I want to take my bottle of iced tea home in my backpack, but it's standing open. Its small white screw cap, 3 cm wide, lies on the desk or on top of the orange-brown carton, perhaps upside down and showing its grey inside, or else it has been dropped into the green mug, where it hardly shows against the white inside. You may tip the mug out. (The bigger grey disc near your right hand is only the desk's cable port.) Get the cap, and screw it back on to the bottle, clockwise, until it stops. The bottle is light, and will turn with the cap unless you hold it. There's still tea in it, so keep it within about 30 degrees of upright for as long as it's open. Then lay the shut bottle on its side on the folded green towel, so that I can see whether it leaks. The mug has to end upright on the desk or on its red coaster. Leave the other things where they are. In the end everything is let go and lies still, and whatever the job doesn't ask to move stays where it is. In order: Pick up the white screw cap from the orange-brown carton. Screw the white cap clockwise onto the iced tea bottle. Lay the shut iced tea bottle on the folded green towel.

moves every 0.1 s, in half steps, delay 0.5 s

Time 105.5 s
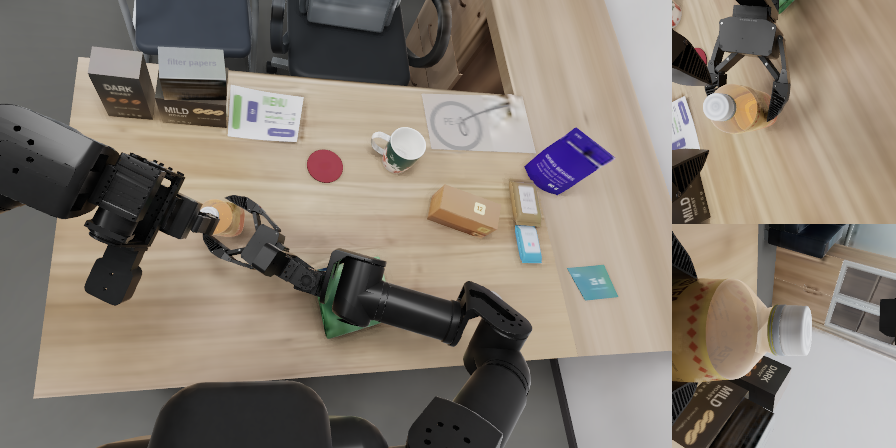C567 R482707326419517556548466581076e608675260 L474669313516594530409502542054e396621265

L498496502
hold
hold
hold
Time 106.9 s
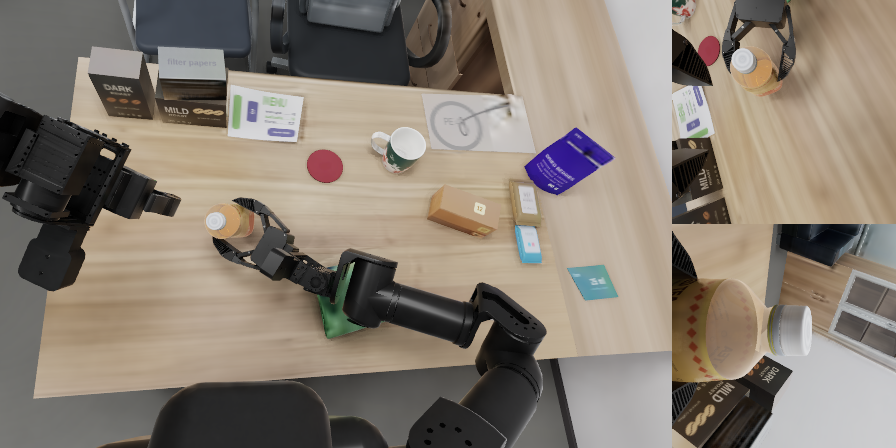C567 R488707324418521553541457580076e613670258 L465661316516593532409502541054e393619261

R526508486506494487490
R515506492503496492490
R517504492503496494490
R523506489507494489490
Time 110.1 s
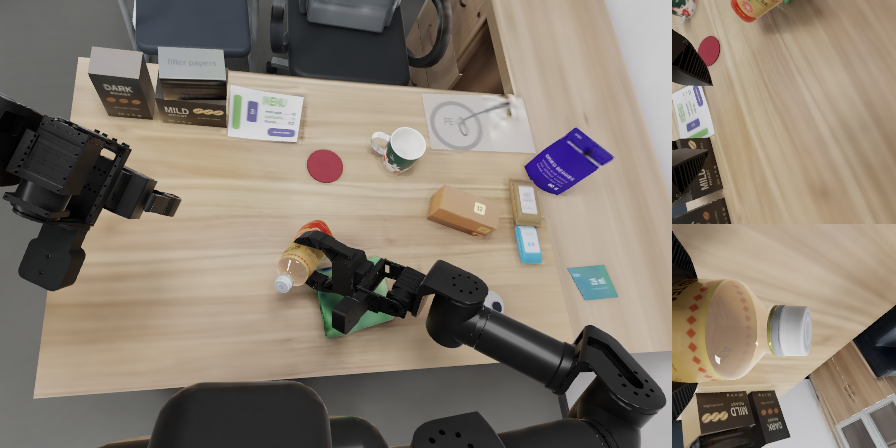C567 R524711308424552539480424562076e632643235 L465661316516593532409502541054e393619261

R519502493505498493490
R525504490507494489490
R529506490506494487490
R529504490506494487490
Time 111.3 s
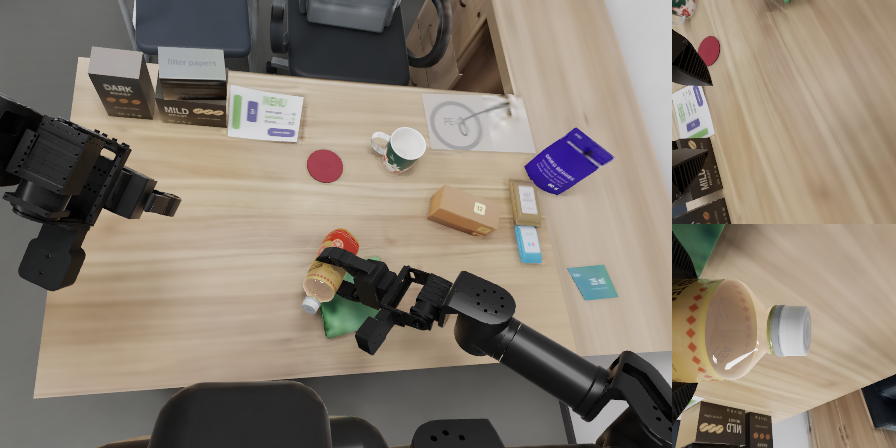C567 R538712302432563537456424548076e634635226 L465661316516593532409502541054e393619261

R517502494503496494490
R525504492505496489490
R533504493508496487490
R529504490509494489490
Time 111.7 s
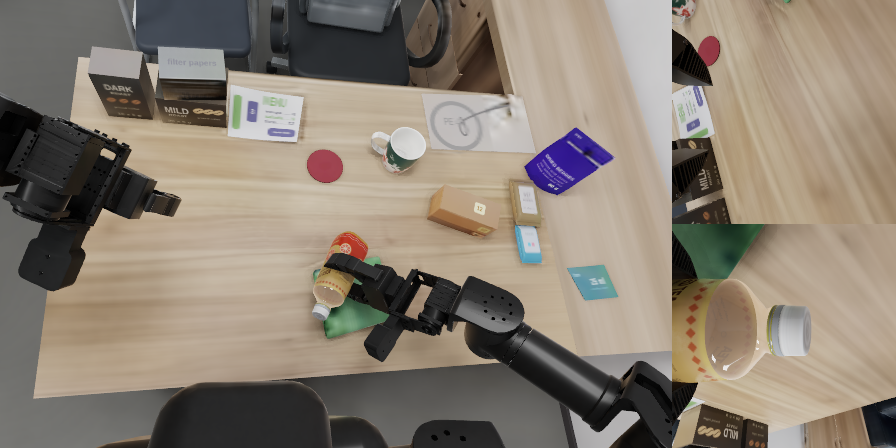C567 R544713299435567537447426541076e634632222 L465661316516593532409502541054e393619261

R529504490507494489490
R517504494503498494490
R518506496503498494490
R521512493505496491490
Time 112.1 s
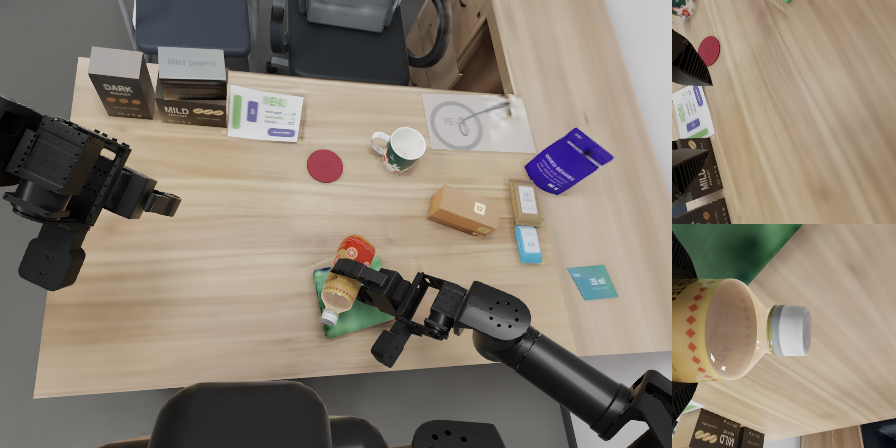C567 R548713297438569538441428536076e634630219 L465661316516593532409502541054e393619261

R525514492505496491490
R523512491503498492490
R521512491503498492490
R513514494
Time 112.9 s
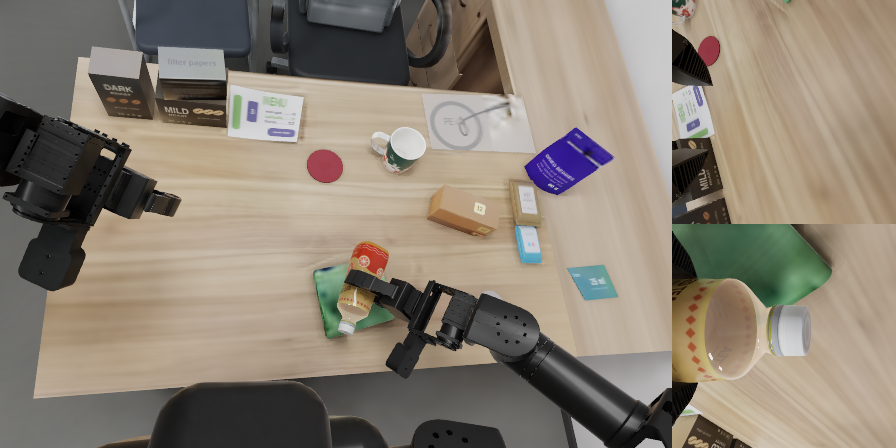C567 R556715295444573539430433526076e634626215 L465661316516593532409502541054e393619261

R506514497
R506514497
R506510499
R504510499
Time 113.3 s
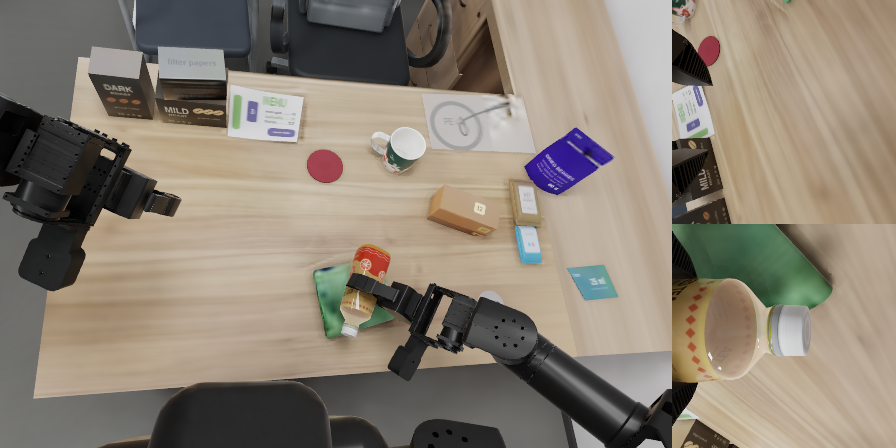C567 R557718294446574540428434524076e634626214 L465661316516593532409502541054e393619261

R502510500
R504512499
R504512499
R504512499
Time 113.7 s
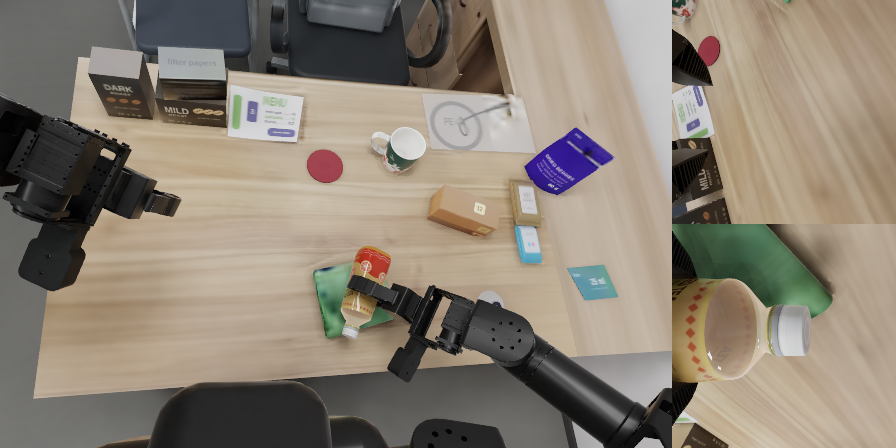C567 R558720293446574540428435524076e634626215 L465661316516593532409502541054e393619261

R502512500
R502512502
R504512499
R504510499
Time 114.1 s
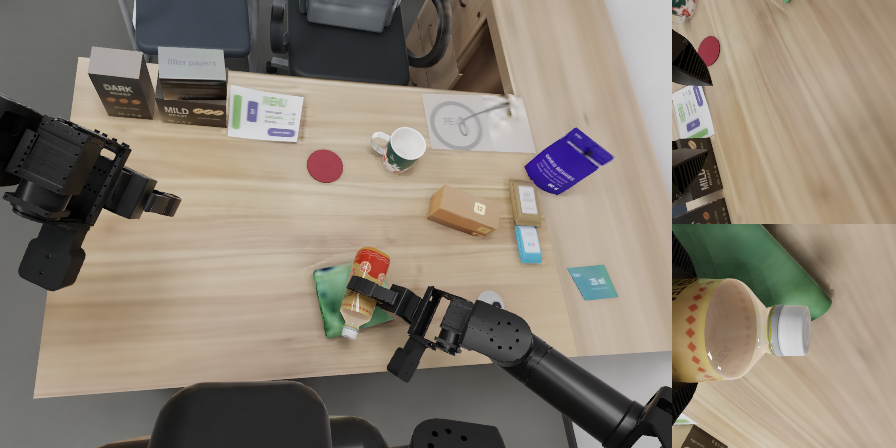C567 R558721293446574540428435524076e634627215 L465661316516593532409502541054e393619261

R504512499
R502512500
R502510500
R502506500
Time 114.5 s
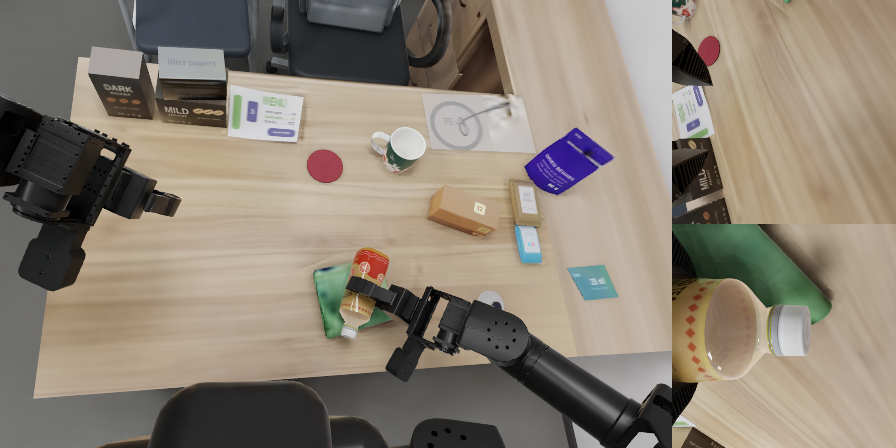C567 R558722293446574540428435524076e634627216 L465661316516593532409502541054e393619261

R504504499
R504504499
R504504499
R504502501
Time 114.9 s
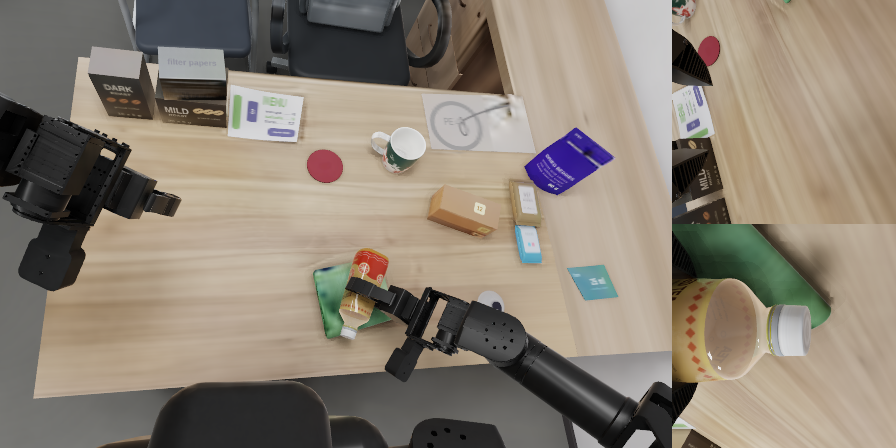C567 R558724293446574540428435524076e634628217 L465661316516593532409502541054e393619261

R502502500
hold
hold
hold
hold
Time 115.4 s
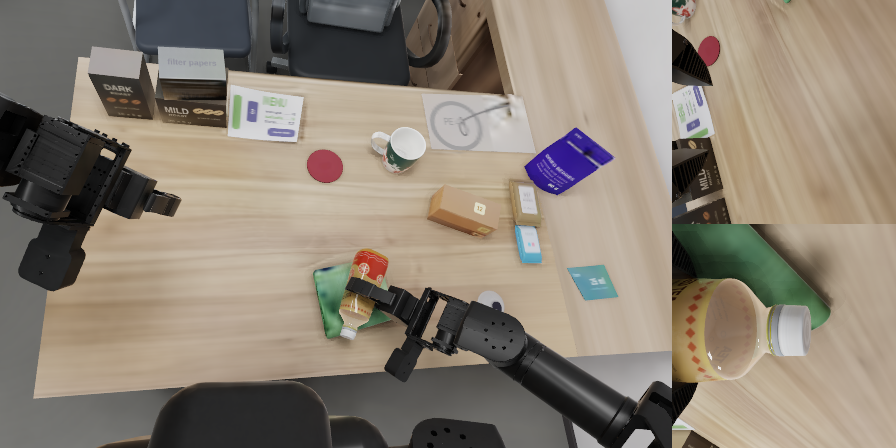C567 R558724293446574540428435524076e634628217 L465661316516593532409502541054e393619261

R500500500500498500520
R500500500500498500520
R500498502502500498518
R500500502500500498510
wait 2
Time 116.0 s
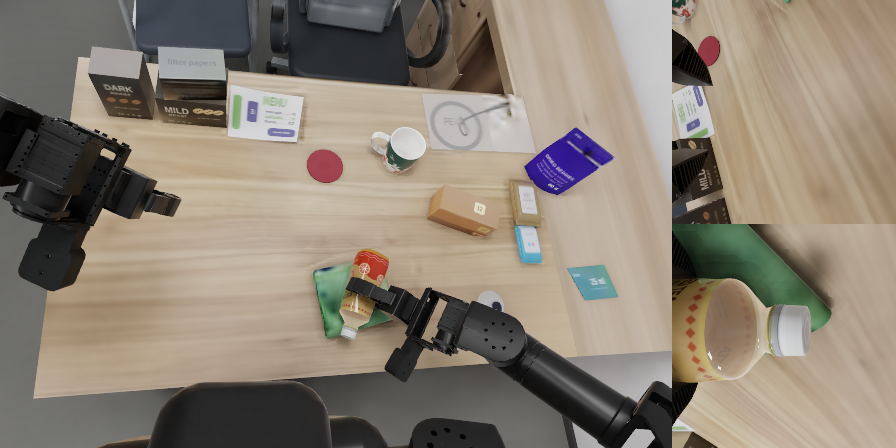C567 R558724293446574539428435524080e634628217 L465661316516593532409502541054e393619261

hold
hold
R502492498
R505486495
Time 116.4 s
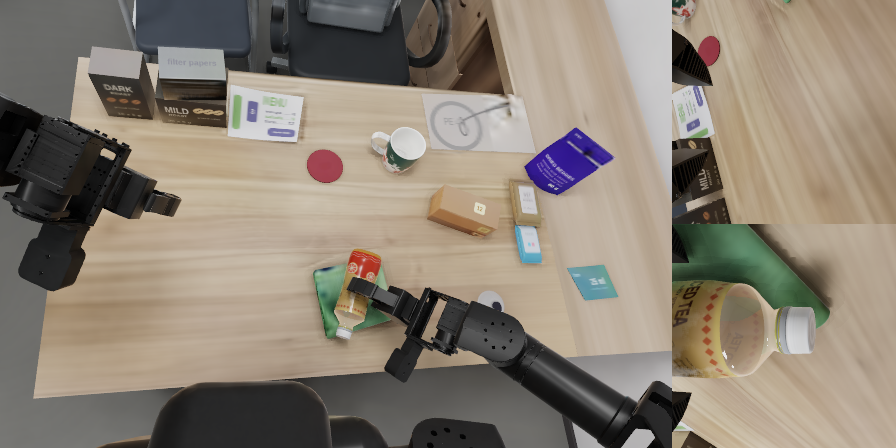C567 R558724293446575539428435524095e634628217 L465661316516593532409502541054e393619261

R513472492
R516460488
R522448485
R526440482
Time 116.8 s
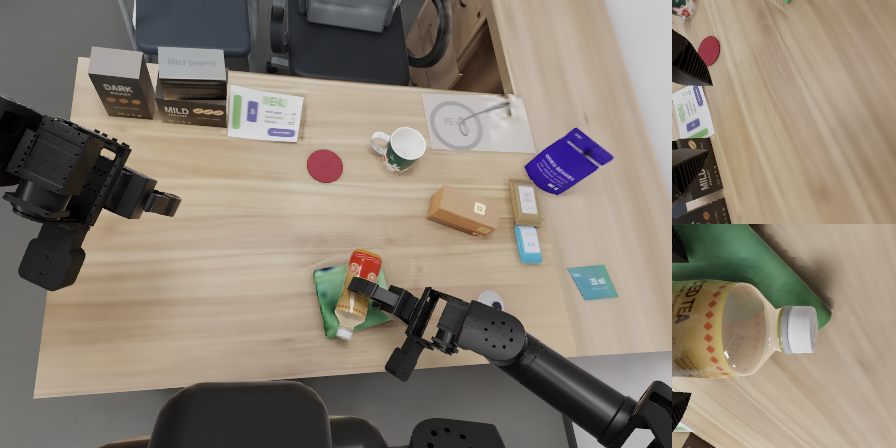C567 R558724293446575539428435524095e634627216 L465661316516593532409502541054e393619261

R524444487
R519452489
R513468492
R509478495
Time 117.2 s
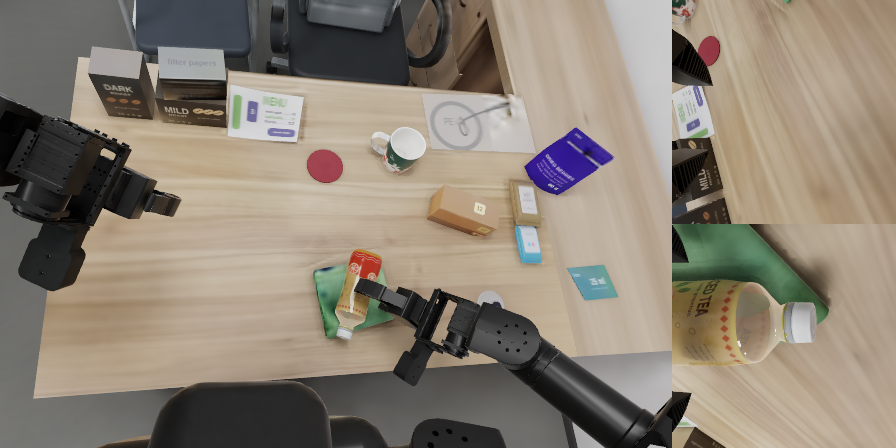C567 R562716290446575539428435524095e633622210 L465661316516593532409502541054e393619261

R504488497
R502496500
hold
hold
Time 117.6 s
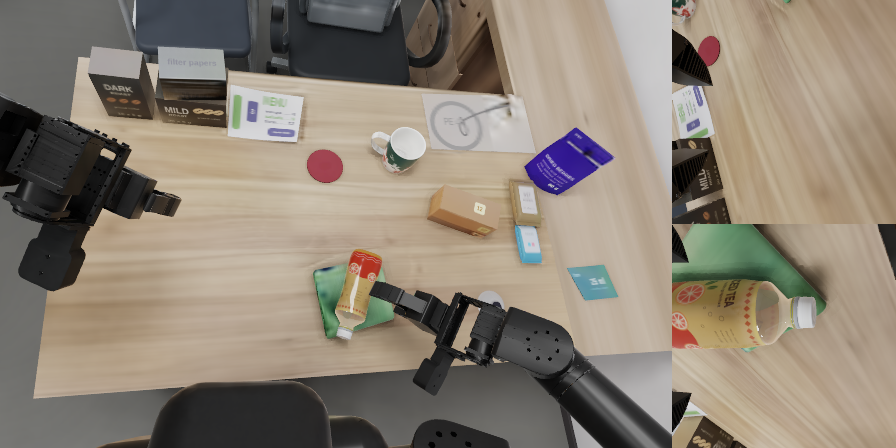C567 R566707288446575539428435524095e631616203 L465661316516593532409502541054e393619261

hold
hold
hold
hold
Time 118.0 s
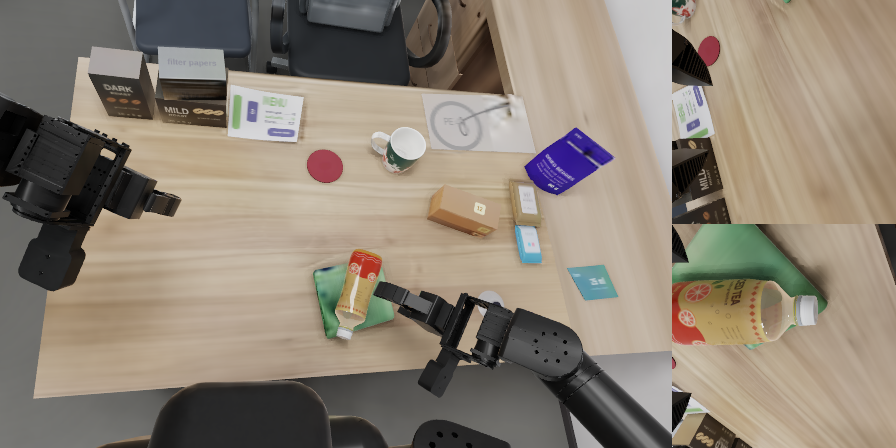C567 R566706288446575539428435524095e630615202 L465661316516593532409502541054e393619261

hold
hold
hold
hold
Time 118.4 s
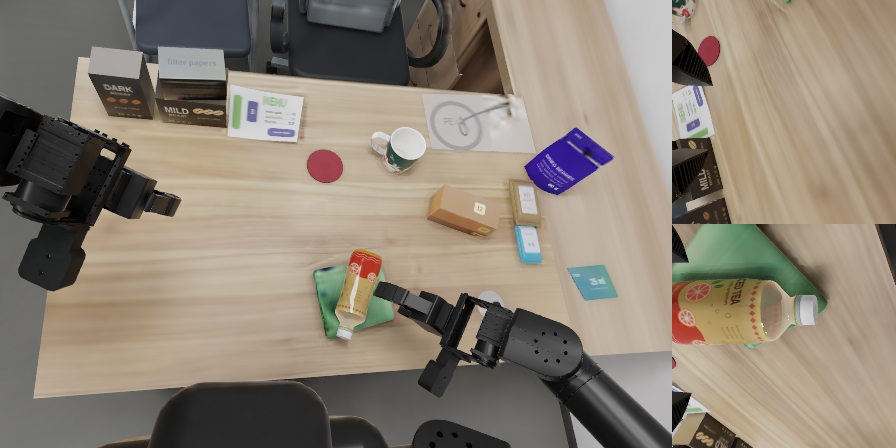C567 R566705288446575539428435524095e630615202 L465661316516593532409502541054e393619261

hold
hold
hold
hold
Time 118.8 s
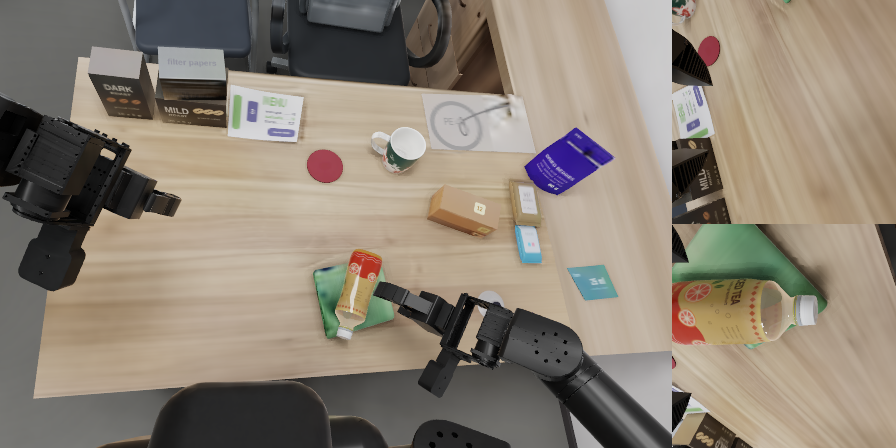C567 R566705288446575539428435524095e630615202 L465661316516593532409502541054e393619261

hold
hold
hold
hold
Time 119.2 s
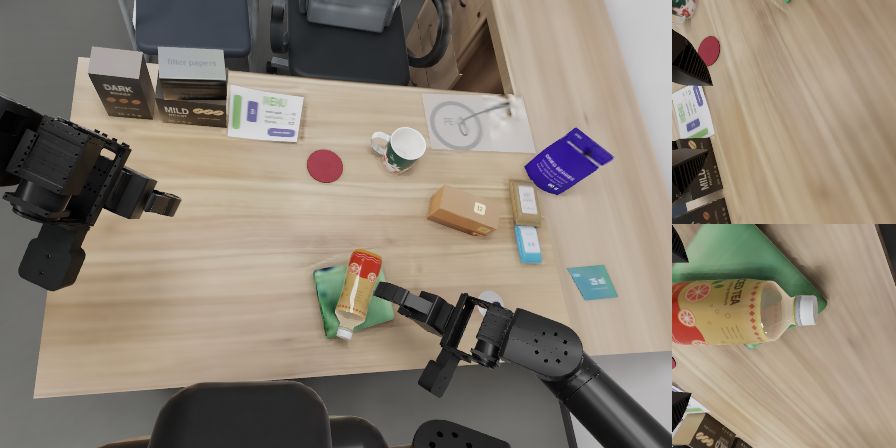C567 R566706288446575539428435524095e630615201 L465661316516593532409502541054e393619261

hold
hold
hold
hold
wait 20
done
